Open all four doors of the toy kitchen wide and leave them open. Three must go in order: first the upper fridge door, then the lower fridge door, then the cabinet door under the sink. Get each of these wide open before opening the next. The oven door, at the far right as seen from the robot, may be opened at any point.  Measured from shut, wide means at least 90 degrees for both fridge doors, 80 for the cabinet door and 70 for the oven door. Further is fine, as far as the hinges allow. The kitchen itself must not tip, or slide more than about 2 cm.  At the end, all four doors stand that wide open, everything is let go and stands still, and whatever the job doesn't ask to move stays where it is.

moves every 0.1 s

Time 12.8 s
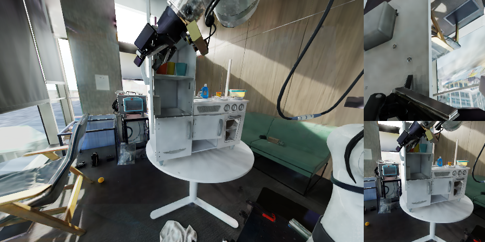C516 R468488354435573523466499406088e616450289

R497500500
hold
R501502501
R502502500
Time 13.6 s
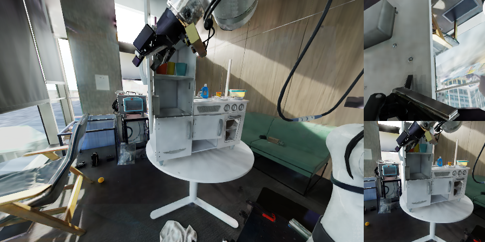C516 R467488355434572522466498406088e615450290

R502500499
R502499499
R502499499
R502499499
R502499499
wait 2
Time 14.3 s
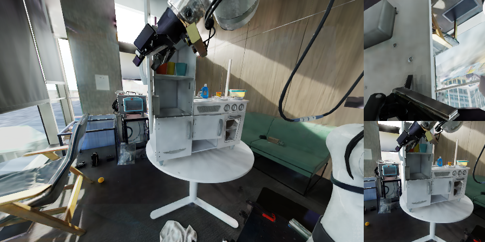C516 R467488355434571522466498406088e616450290

hold
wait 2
R514504495498504498494
R527508490497507496494
R528508490497507496495
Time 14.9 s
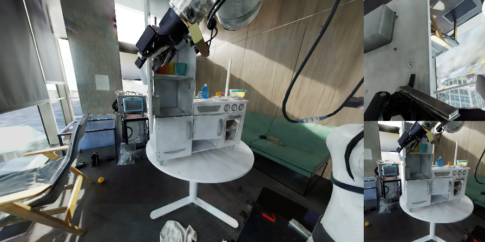C516 R469489353434572522465497406081e618451289

R535513498496510495490
R540519508495514494490
R544525516495516492491
R534521514496513493500
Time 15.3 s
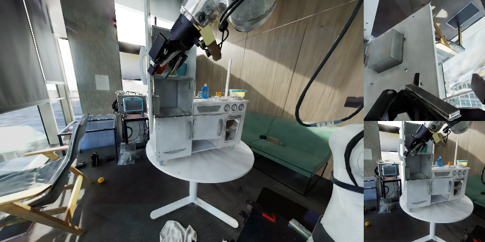C516 R479493354439576524457494410071e622452284

R529521520497513493494
R525522527497513493494
R525526534496515493494
R520521530497512493500
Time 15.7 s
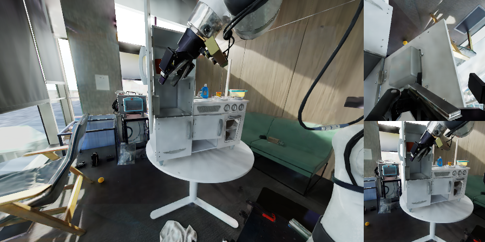C516 R486500361445579527448492415065e622453282

R518522533497512493494
R518524536496513493494
R520527540495514492495
R517523534496512493500
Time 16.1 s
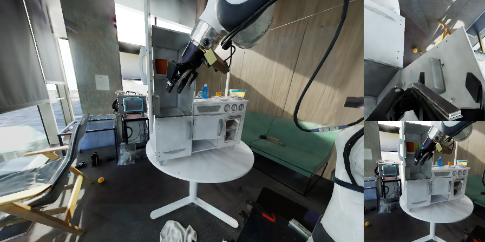C516 R491506369450582528440492420058e619452282

R517523535496512493495
R517523537496513493495
R519525541495514492500
R515520535496512493500
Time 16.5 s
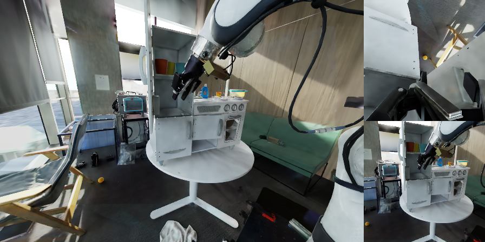C516 R496514378456585529433491426053e615451284

R515520537496512493500
R515520539496513493500
R517522543496514492500
R514518537497512493500
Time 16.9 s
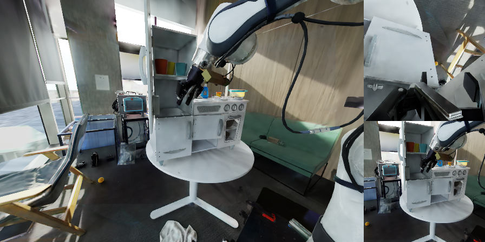C516 R501520387463588530426491433053e611449287

R514519538496512493494
R515520540496513493494
R518522544495514492500
R515518538496512493500
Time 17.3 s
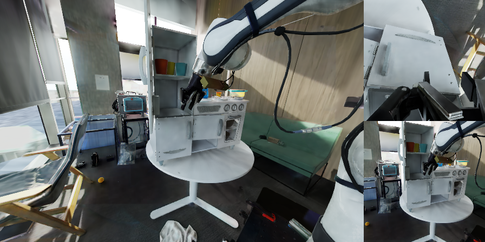C516 R505527396469590529420491441047e605448292

R515519539496512492500
R515521540496513492500
R518523543496514492500
R515519537496512493500
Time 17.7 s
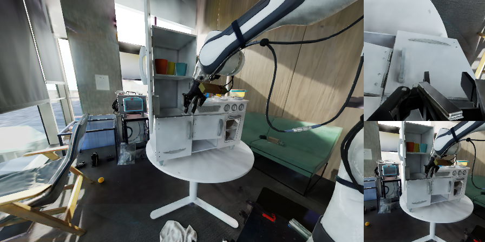C516 R510533405475592529414493449047e600448297

R514522538496511493500
R513524540496511493500
R513528543496512492500
R511523537497511493500
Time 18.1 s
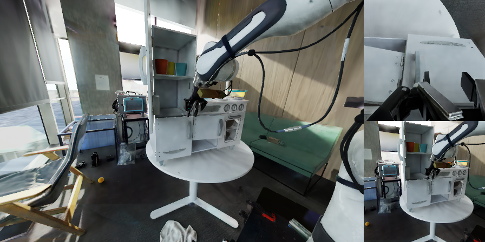C516 R514540414480594527410494456047e594448304

R507527537497509493500
R504530537498508494500
R503533538498508494500
R502529535499507495500
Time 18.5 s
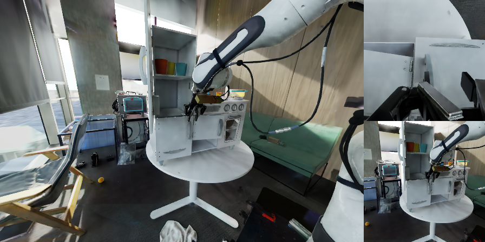C516 R515549420485596524408496461047e588450311

R499527534500506496500
R496524531501505497500
R495521528502505498500
R496518525502504498500
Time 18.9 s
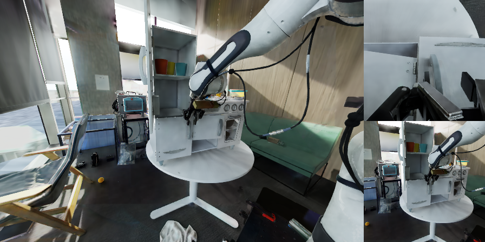C516 R515556426487596524407497462047e584452318

R497516522501504499500
R498513520501504499500
R498511519501504499500
R497510518501503499500
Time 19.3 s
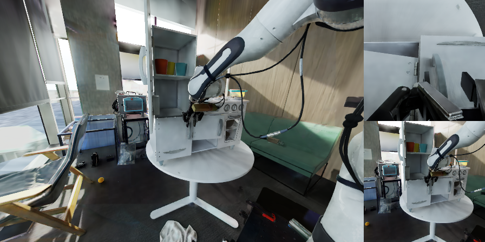C516 R514560428488596524407498463047e581453321

R496510517501503499500
R496510517501503499500
R497508516501503499500
R498506514501503499500
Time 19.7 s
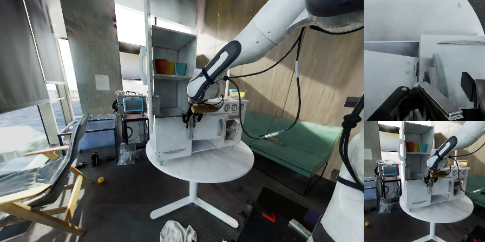C516 R514562430488596524407498463047e580454322

R499504513501503500500
R499502512501503500500
R499502511501503500500
R499502511501503499500
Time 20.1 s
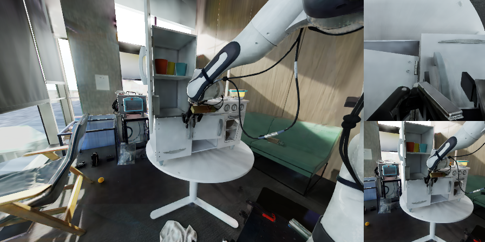C516 R514562431488596525407498464047e579455323

R499502509501503499500
R499502507
R500502504
R500501502
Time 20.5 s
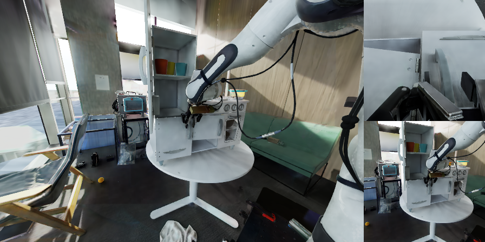C516 R513563433489596526406499466047e578455324

hold
hold
R501498498
R501499498
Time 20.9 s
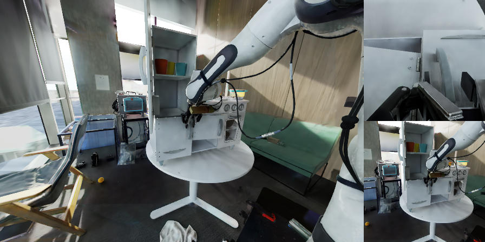C516 R513563433490596526406499466047e578456325

R501499498
R501499498
R500499498
R501499498
R501499498
R501499498
R501499498
R501499498
R501499498
R501499498
R501499498
R501500498
R501501498
R501501498
R501501498
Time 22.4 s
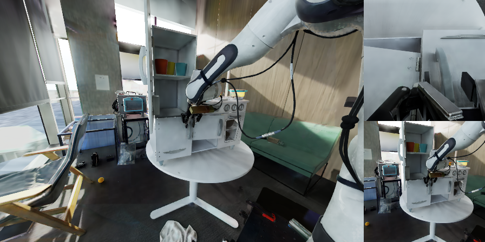C516 R513563433490596526406499466047e578455325

hold
hold
hold
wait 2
R500500500500500500460
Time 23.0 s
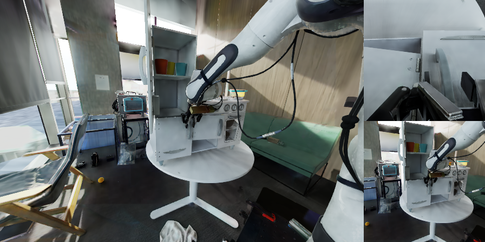C516 R513563433490596526406499466046e578455324

R500500500500500500460
R500500500500500500460
R500500500500500500466
R500500500500500500476
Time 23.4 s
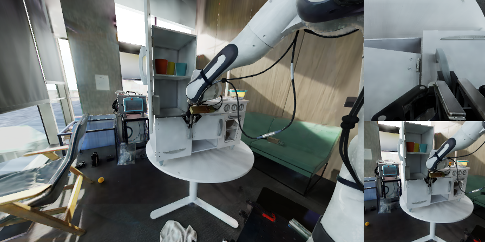C516 R513563433490596526406499466013e578455324

R500500500500500500487
R500500500500500500487
R500500500500500500487
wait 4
R502500491500505500490
R503500481500509500490
R504500467500516500490
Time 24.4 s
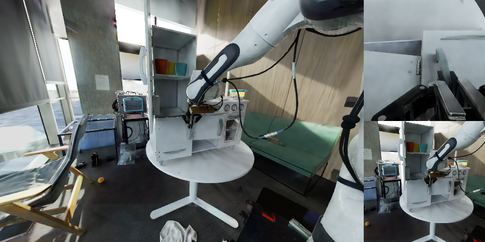C516 R514563431491596527405500470013e579455323

R504500457500520501490
R503499460499517501490
R500499456499518501490
R497499453499520500490
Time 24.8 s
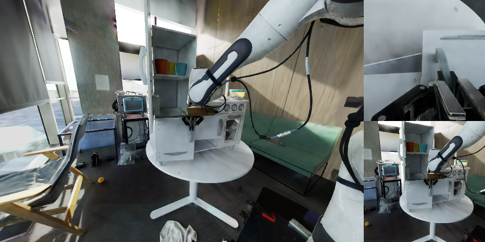C516 R515563420496596528401499489013e583452317

R496499459499517500490
R494499461499516500490
R493499463499515500490
R494499473500510500532
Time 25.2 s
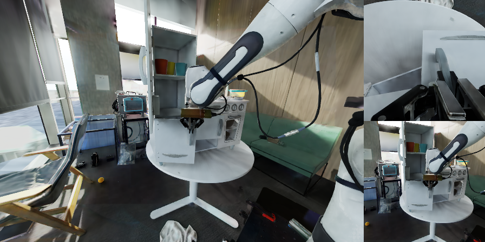C516 R514563410501596528400499506013e585450312

R496499482500505500532
R497499490500502500531
R499499495499501500522
R500499498499501500512
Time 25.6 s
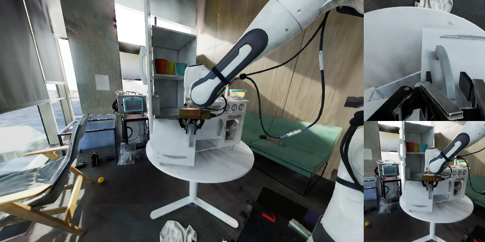C516 R513563406501596528400498509043e586450311

hold
hold
hold
hold
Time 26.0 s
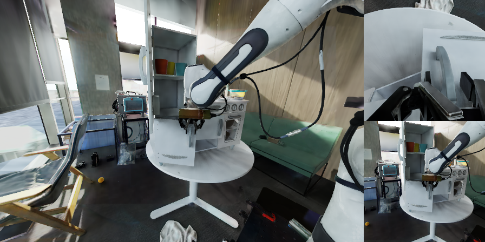C516 R513563406501596528400499509044e586450311

hold
hold
hold
hold
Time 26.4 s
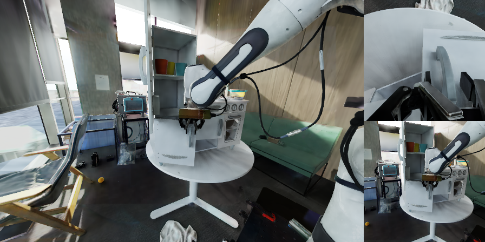C516 R513563406501596528400499509044e587450310

R497483497
R496465495500498500500
R494443492500497500500
R494428489500495500500
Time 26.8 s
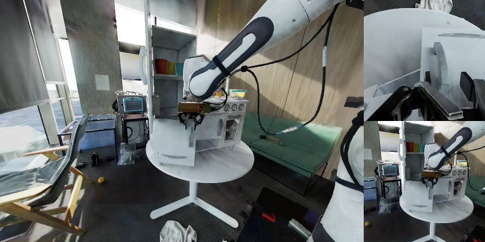C516 R512553405502596528401499510044e589449308

R497431504500493500500
R499440520500492500500
R502465537500492499500
R503487549499493499500
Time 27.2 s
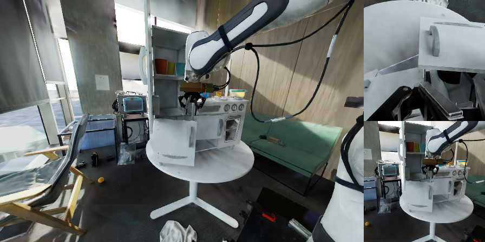C516 R512534408499596528400497505044e593448304

R503502548499495498500
R502513552499495498500
R499517554499495498500
R497516548500495499500
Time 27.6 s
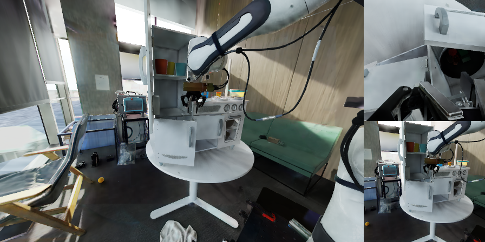C516 R515535419499596526400498503044e589449310

R495527538501496499500
R494538528501496500500
R493537520502496500500
R494542511502496501500
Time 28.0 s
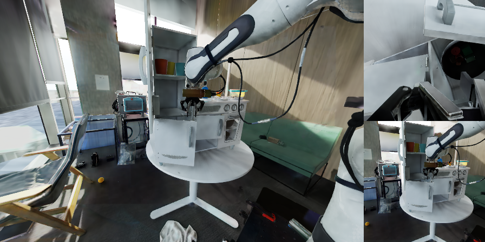C516 R514543425500597526400500502044e584451315

R495546504502496501500
R498537502502497502500
R498526490501496503500
R496515478500496504500
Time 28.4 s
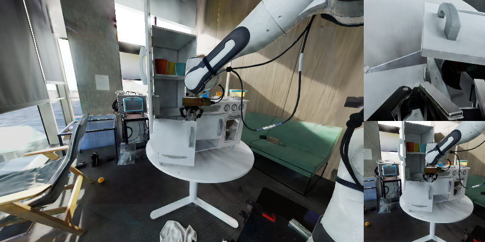C516 R514553423500597525400499500044e583452316

R494508466499495506500
R492503456499493508500
R493501455499493508500
R492501454499492509500
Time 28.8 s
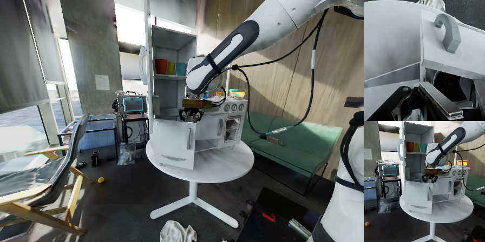C516 R511554411494598521400494497044e586450312

R490501454499491509500
R487502454499491509500
R490502464499492507500
R486502466500493507500
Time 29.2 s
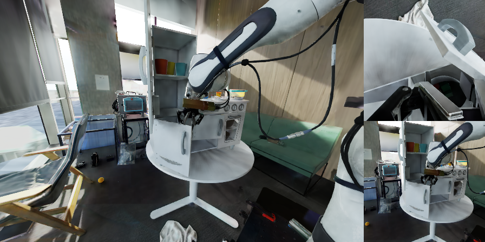C516 R507554398486598516401487492044e591449306

R482502467500493508500
R477503464500492508500
R481503472501493507500
R478502474501494507500
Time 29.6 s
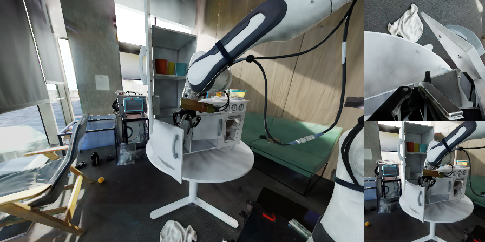C516 R500555387480597513403481488044e593448303

R474502474501494507500
R470502473500493507500
R474502479501494506500
R476502484501494506500
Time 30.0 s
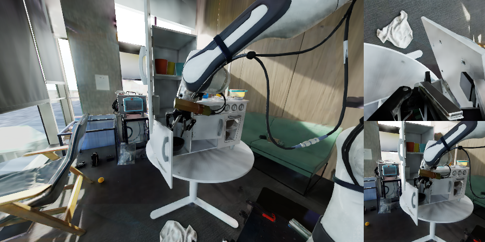C516 R492555378475596509404476484044e593448302

R478503490502495506500
R479504493502496506500
R481505496502496505500
R483506498502496504500
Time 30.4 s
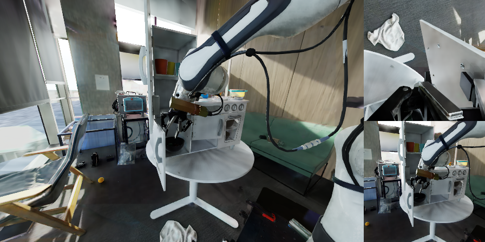C516 R487554373470595507406472482044e593448302

R485506501502497503500
R486506503503497503500
R486506503503497503500
R485505504503497503500
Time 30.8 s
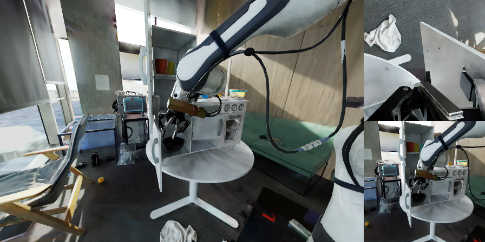C516 R485554371469595506406470481044e592448302

R485505504502497503500
R487505505502497503500
R489505507503498503500
R491504509503498502500
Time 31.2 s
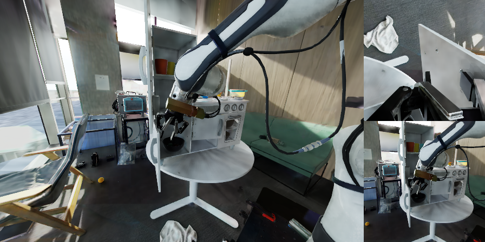C516 R483554370468594505407469480044e592448302

R492504510503498502500
R492504510503498502500
R492504510503498502500
R494504508503499501500
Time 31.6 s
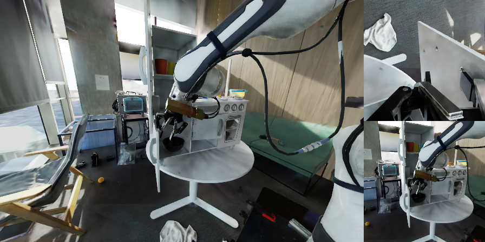C516 R482555371466594506408468479044e591448303

R496503506
R498501505
R500500504
R501499502
